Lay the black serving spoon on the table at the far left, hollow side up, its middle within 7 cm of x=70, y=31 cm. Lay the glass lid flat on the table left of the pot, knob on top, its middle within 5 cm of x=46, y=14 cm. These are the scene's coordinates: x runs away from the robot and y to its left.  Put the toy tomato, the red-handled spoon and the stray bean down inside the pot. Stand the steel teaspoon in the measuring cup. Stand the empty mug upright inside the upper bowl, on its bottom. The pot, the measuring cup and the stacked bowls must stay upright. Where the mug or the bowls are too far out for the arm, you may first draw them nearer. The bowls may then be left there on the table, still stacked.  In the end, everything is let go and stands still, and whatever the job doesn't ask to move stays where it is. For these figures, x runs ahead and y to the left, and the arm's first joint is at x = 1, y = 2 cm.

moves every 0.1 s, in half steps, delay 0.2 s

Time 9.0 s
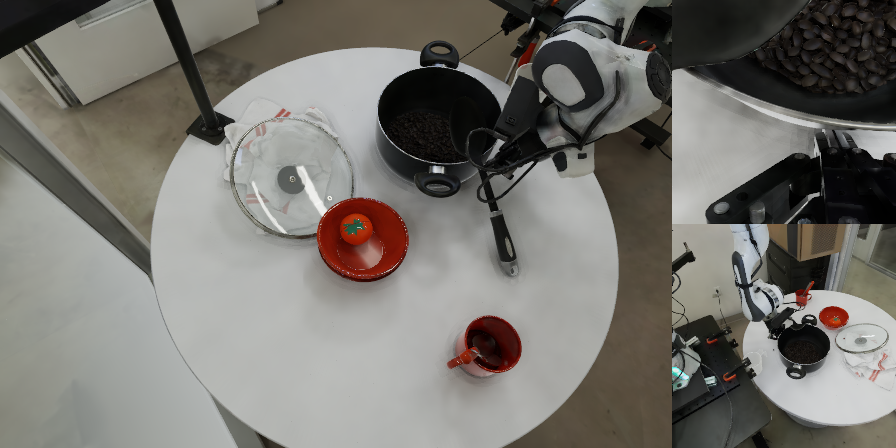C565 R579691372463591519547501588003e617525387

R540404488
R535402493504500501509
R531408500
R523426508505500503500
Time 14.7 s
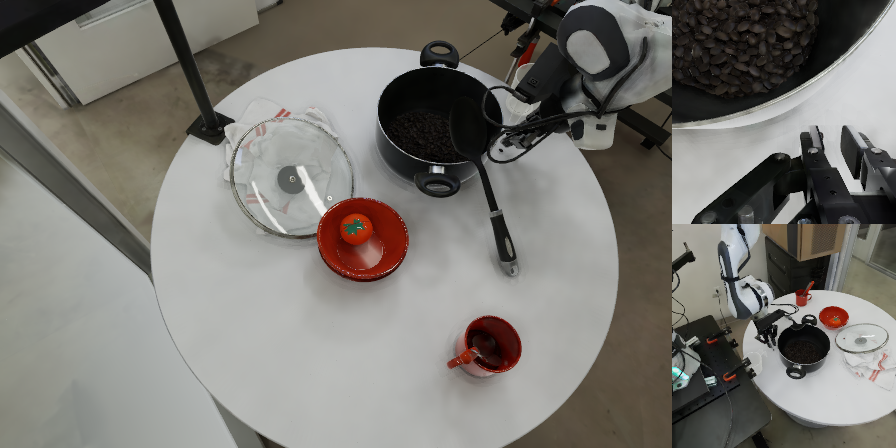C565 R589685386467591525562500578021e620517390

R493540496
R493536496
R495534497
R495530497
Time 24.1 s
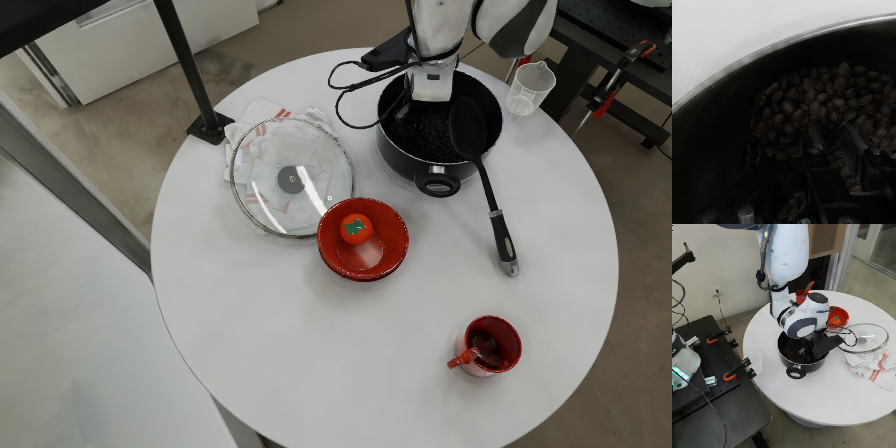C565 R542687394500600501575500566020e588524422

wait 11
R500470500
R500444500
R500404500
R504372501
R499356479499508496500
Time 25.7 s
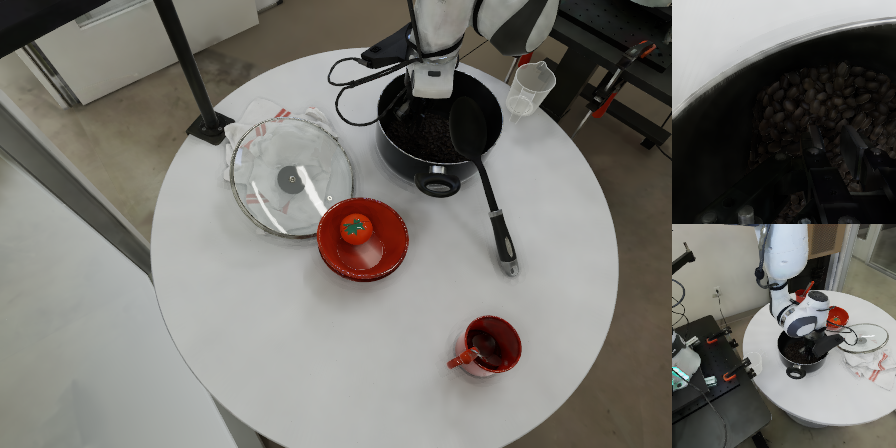C565 R541682394498600500575501566020e590520423

R495348457497518495500
R478380411493534494500
R466414371490548491500
R455448341488558491500
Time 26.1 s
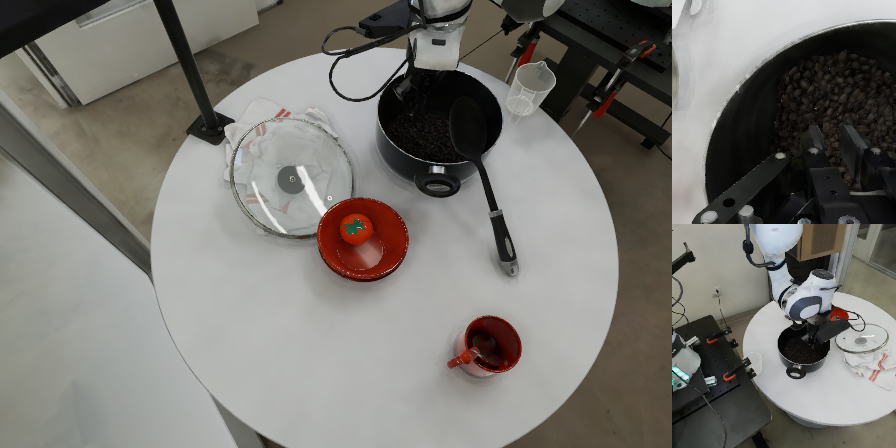C565 R538662389498600499579503561020e597509426

R443470324488562491500
R436484318488562491500
R431492314486564490500
R434498311486564490500
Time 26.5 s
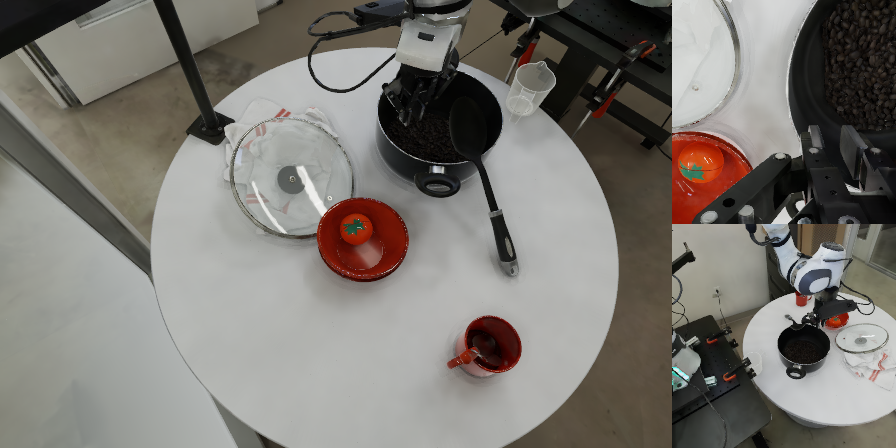C565 R532651366498600493593505536020e600508422

R438502312486566490500
R453504308486568490500
R466506305486570490500
R492510303486570490500
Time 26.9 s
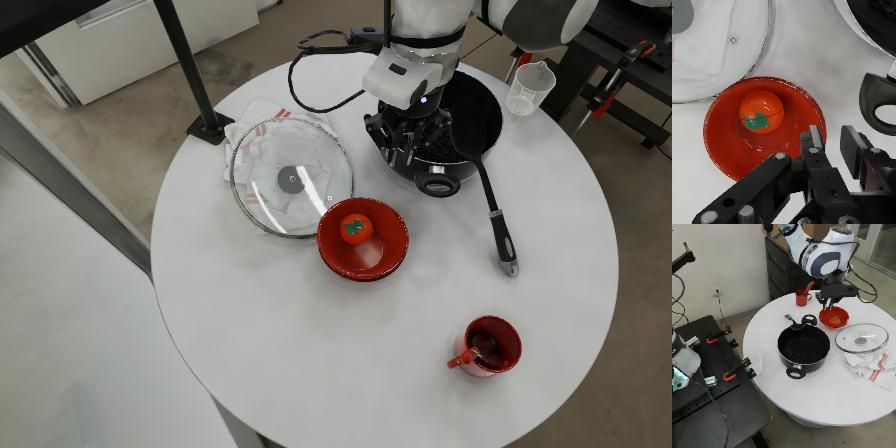C565 R525647340497599486600504504020e599515412

R510512302486572490500
R536516309486570490507
R554520316488570491507
R570522326488566491508
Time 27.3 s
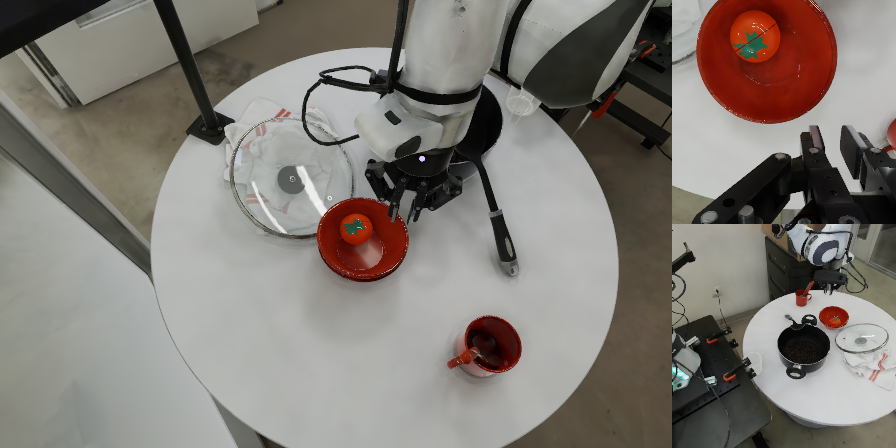C565 R527644312493598480595500469022e602524400

R579524334489564493500
R572524358491556494500
R562524376491550494500
R543524408493538494500
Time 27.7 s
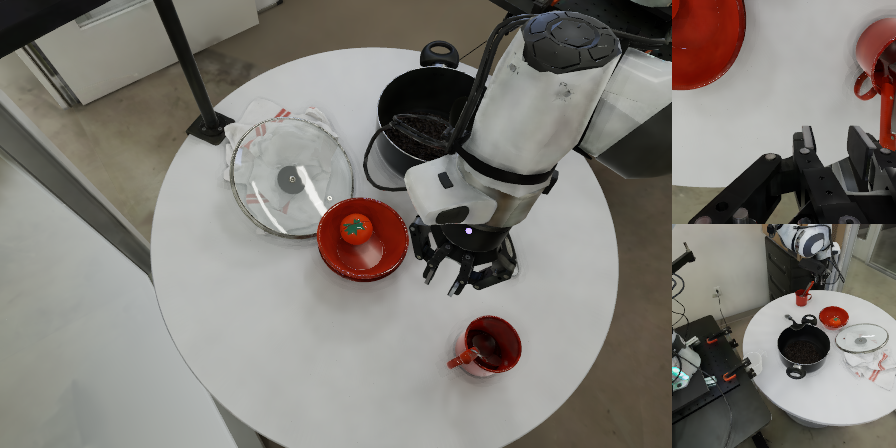C565 R540644288489597477581495441030e610531389

R526524432495530495500
R508524461499518496500
R499522479499510496500
R496522491501506496500
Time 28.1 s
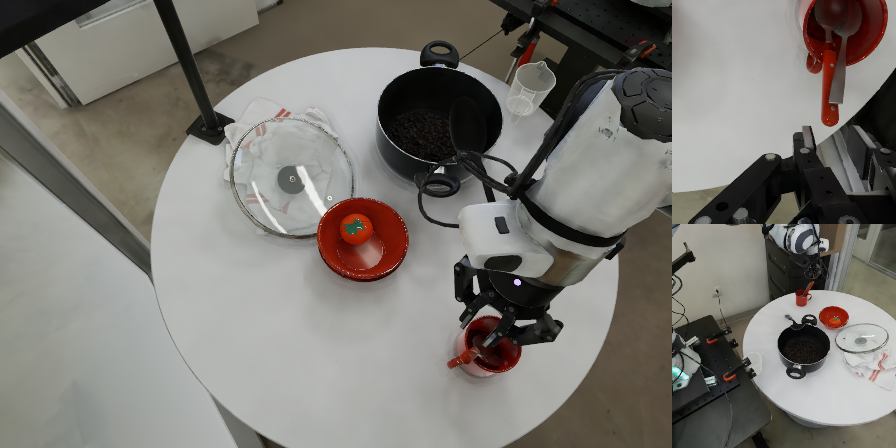C565 R546644276485596475570492429030e615536383

R497522495
R501522496
R503522495
R504518493
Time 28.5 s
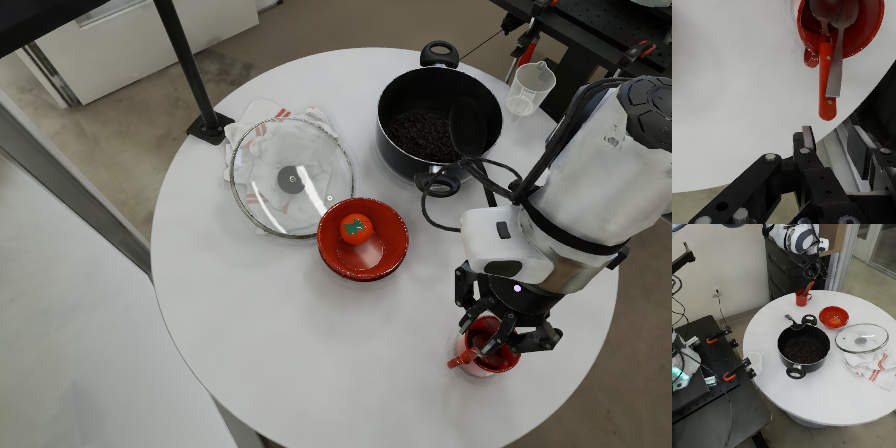C565 R546645275485596475568492427030e616539382

R502512492
R500504494
hold
hold
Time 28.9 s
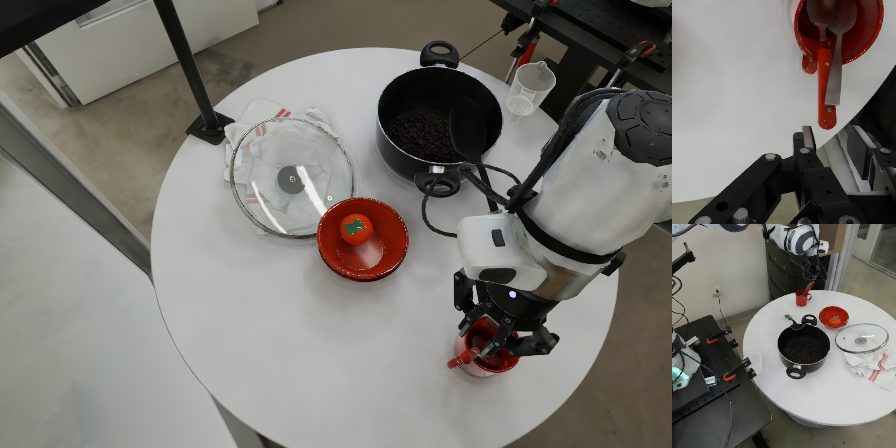C565 R546648274486596476568491427030e616541382

R499496502
R501498504
R501500504
R501500504
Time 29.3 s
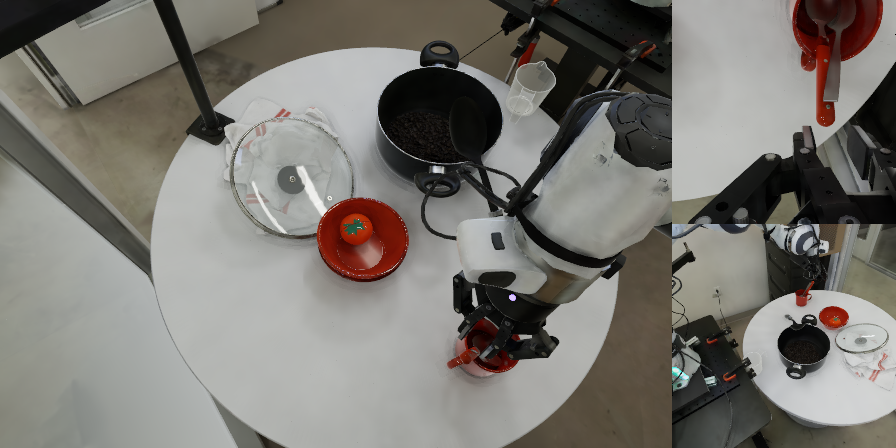C565 R546647274486596476568492427030e616542381

R501500504
R503500505
R503500505
R503500505
R501514498
R499528489500502500500
R496546482
R492560475
R489560470
R487556470
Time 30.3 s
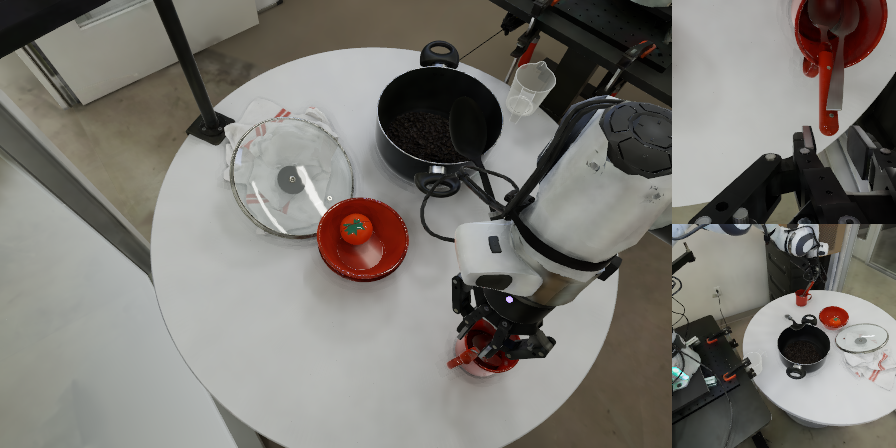C565 R546652274487596477568492427030e615545381

R487542472
R488530476
R489516480
R488508484498506499500
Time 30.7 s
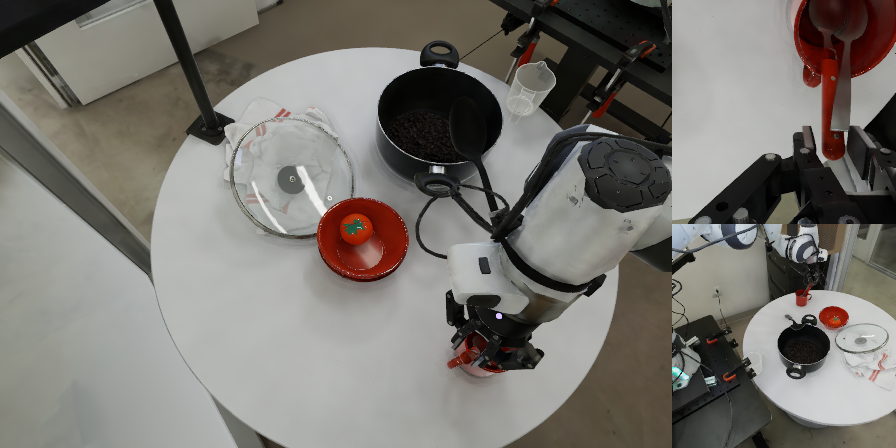C565 R546659272487596477568492427030e615554380

R488502489498506499500
R488500491
R489500493
R491502494
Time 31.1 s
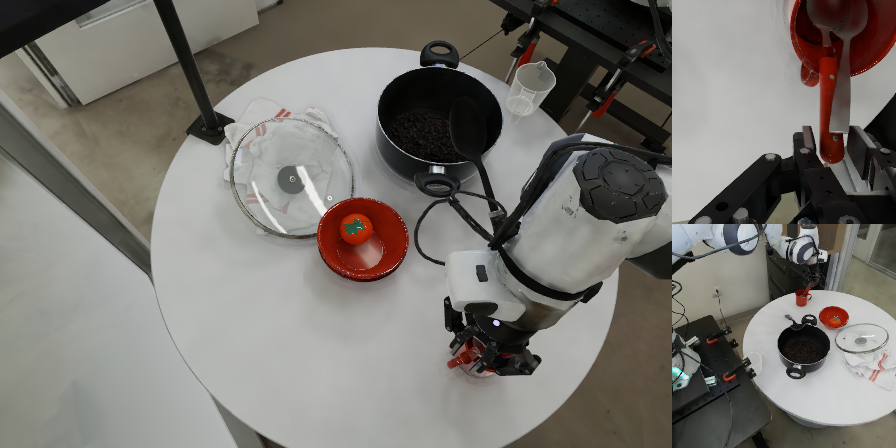C565 R546660271487596477568492427030e615557380

R493504494498504501470
R495504497498502501470
R499502498499500502473
R499500498500500500483
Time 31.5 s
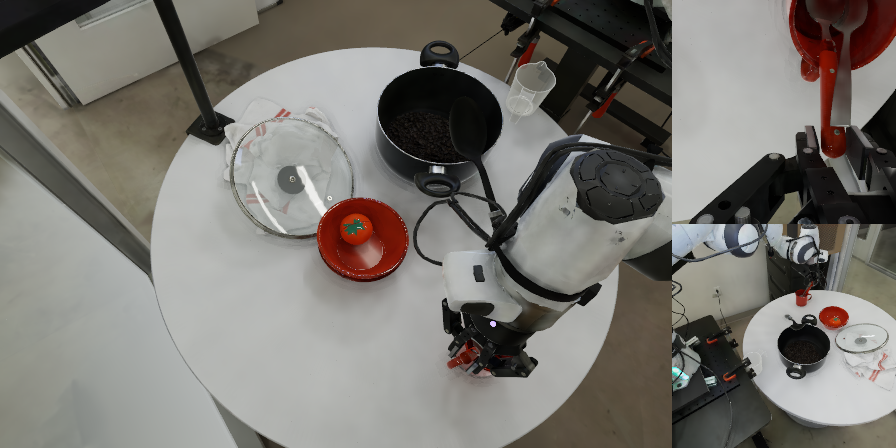C565 R545660271487596476567491426017e614558380

R500500500500500500483
R500500500500500500483
hold
hold
